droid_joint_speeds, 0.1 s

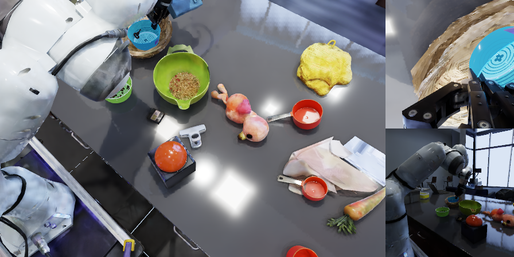R joints -27 51 49 -79 -15 108 -68, 664 166 78, -22 32 -92, -97 4 25, 3. Camera 172 -426 723, 34 29 -89, 63 -77 -1

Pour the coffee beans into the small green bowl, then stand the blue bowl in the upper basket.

[0.00, -0.01, 0.00, -0.01, 0.00, 0.01, 0.00, 0.71]
